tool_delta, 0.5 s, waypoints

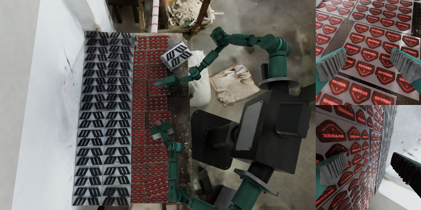R 5 1420 456, -86 52 -5, -52 -86 -2, 80. L -8 1448 186, -22 78 59, 94 1 35, 80. Camera 1471, 0 98 21, 100 0 0

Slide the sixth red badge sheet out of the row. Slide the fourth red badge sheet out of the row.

R497484475501499499500 L492526494500499500500
